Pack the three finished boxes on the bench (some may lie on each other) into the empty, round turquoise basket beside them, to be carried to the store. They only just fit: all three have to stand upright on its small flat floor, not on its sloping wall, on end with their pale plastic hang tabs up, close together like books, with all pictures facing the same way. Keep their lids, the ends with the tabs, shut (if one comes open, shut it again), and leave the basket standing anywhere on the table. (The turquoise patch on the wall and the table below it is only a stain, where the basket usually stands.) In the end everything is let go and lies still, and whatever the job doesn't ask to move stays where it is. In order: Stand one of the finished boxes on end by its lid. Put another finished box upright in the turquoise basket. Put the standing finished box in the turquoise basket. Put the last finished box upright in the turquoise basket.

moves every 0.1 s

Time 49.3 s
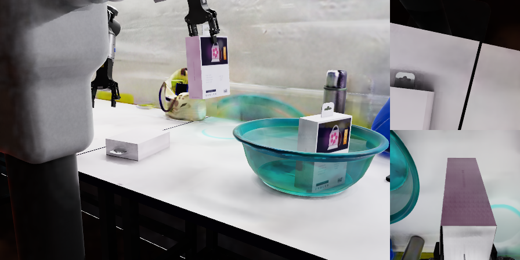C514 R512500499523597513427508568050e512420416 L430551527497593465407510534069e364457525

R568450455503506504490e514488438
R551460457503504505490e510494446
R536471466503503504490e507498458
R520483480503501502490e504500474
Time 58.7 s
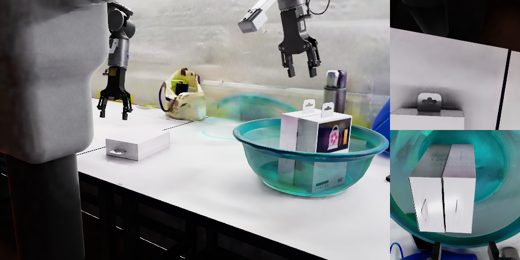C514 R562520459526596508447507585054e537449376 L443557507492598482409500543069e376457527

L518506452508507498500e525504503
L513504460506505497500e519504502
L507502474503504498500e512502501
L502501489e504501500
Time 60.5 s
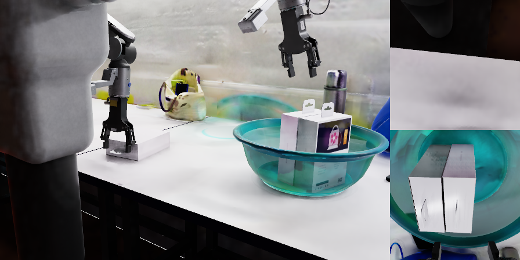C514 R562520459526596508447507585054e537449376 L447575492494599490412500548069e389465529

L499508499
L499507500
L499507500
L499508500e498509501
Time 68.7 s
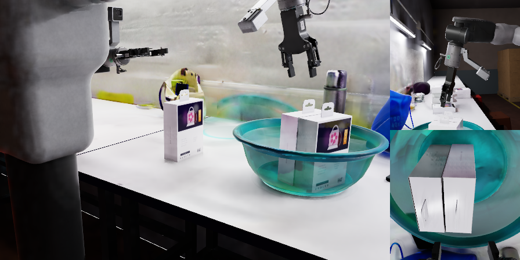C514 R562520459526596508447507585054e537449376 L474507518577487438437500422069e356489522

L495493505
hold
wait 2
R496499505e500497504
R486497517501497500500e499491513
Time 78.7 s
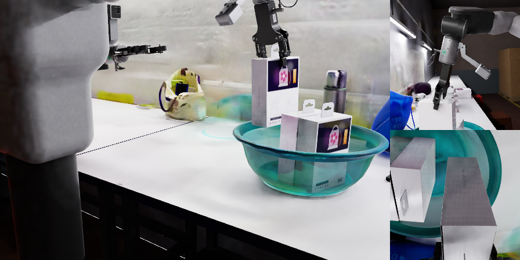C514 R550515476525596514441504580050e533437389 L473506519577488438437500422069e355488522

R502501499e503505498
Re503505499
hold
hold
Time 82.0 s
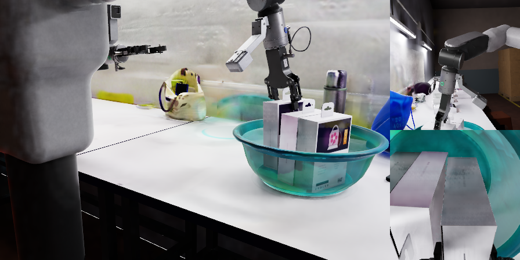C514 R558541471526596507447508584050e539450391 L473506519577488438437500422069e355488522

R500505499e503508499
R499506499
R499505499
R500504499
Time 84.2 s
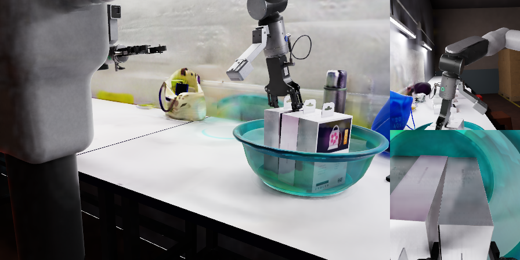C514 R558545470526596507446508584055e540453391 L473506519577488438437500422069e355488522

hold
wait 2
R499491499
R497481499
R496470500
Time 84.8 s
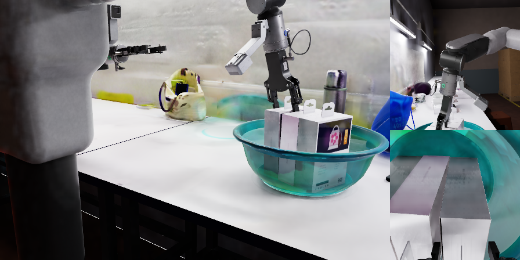C514 R557541469526596506446509584055e539452390 L473506519577488438437500422069e355488522

R496463501
R496459501
R496457501
R498473502e494485497
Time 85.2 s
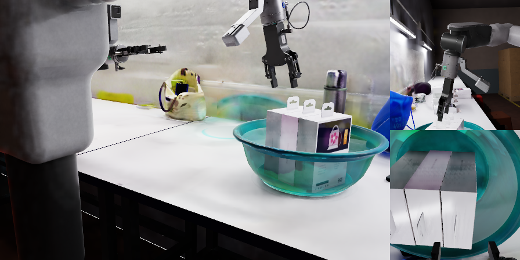C514 R555526469526596507446508584055e538447387 L473506519577488438437500422069e355488522

R501490503e496490500
R502498500
hold
hold
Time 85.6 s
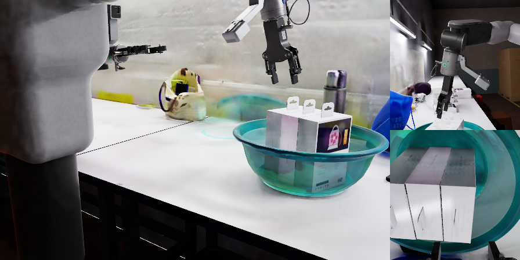C514 R555525469526596507446508584055e537445387 L473506519577488438437500422069e355488522

hold
hold
hold
hold
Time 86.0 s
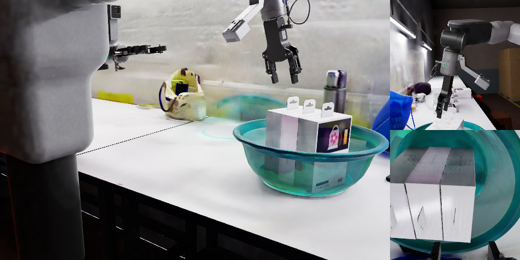C514 R555525469526596507446508584055e537445387 L473506519577488438437500422069e355488522

hold
hold
hold
hold
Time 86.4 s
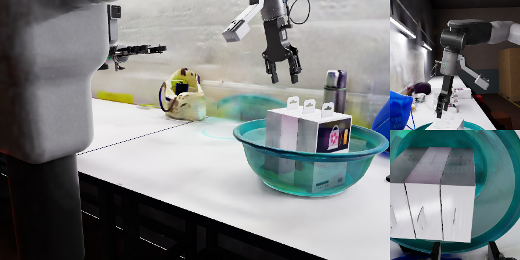C514 R555525469526596507446508584055e537445387 L473506519577488438437500422069e355488522

hold
hold
hold
hold
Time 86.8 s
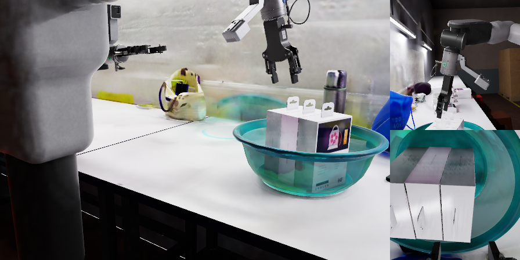C514 R555525469526596507446508584055e537445387 L473506519577488438437500422069e355488522

done
